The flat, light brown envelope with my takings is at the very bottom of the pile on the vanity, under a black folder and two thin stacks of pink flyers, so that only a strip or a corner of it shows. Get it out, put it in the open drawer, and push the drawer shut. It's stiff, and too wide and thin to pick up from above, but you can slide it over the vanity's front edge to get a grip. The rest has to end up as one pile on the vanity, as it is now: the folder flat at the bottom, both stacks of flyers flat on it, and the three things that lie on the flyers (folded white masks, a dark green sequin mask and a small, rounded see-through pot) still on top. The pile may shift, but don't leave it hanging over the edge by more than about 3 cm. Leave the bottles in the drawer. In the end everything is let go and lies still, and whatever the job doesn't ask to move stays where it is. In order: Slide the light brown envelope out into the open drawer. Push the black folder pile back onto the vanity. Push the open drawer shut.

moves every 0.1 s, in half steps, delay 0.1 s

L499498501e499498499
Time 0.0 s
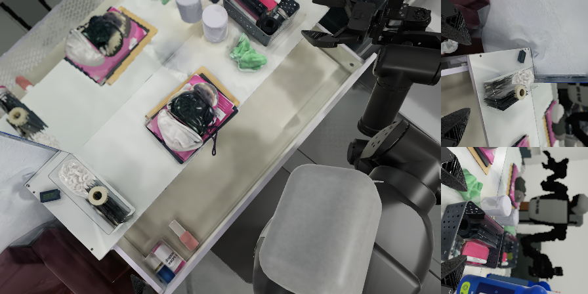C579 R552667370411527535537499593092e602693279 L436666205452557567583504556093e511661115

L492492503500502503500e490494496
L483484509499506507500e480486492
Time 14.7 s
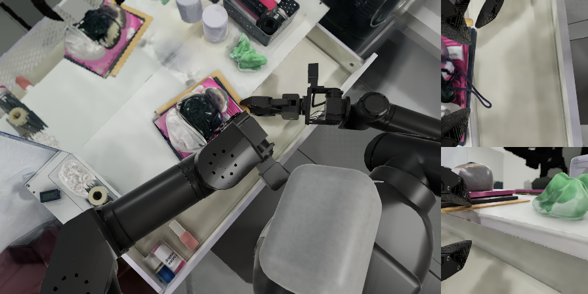C579 R514703318405530512530595497053e650660274 L505689288489598514424500435093e448611222

R513520493497500494500
R513518493497500494500
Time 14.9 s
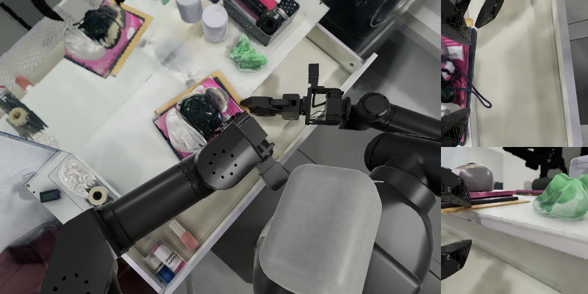C579 R514703318405529512529596497051e650660274 L505689288489598514424500435093e448611222

R511514494
R508512494498500496506
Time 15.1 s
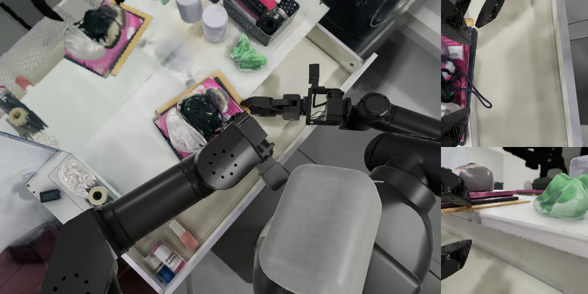C579 R515703318405530512529596497051e650660274 L505689288489598514424500435093e448611222

R507508496
R506506497499500499500
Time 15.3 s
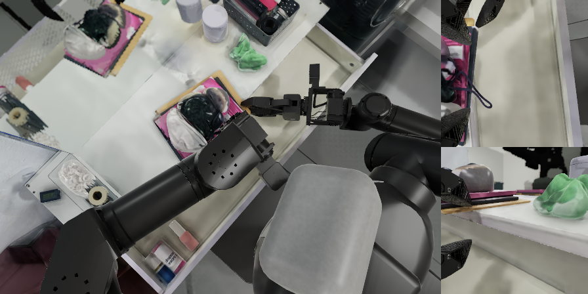C579 R515703318405530512530595497050e650660274 L505689288489598514424500435093e448611222

R506504497 Le497510500
R506502497 Le497510500
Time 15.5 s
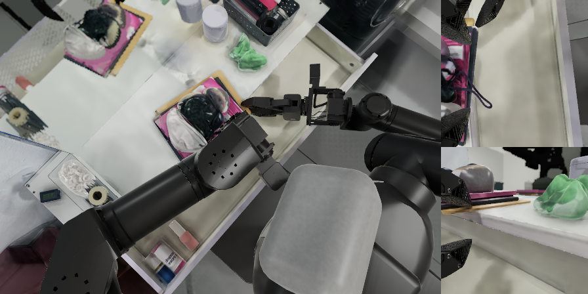C579 R515703318405530512530595497049e650660273 L505689288489598514424500435093e448611222

R503498497500500500500
R501496499
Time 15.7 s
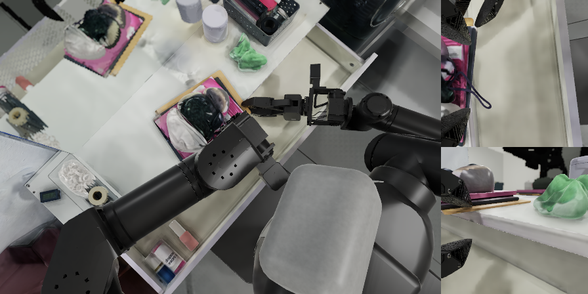C579 R515703318405530512530595496048e651659273 L505690288489598513424500435093e448612222

R501496499
hold
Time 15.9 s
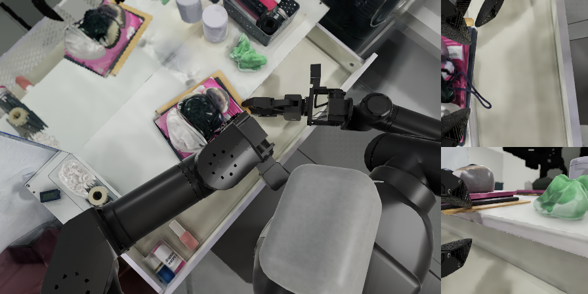C579 R515703318405530512530595496048e651659273 L505690288489598513424500435093e448612222

R500498497499498501514
hold
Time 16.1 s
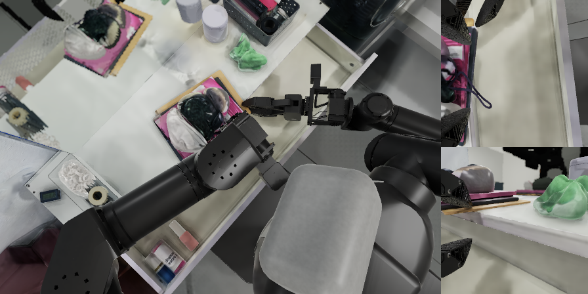C579 R515702317405530512530595496049e651659273 L505689288489598514424500435093e448612222

R501500501501500501496
R500498500501500501490
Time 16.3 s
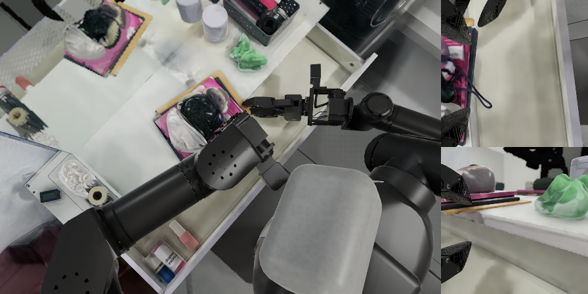C579 R515702317405530512529596496057e651659273 L505689288489598514424500435093e448612222

R500498500500500500490
hold
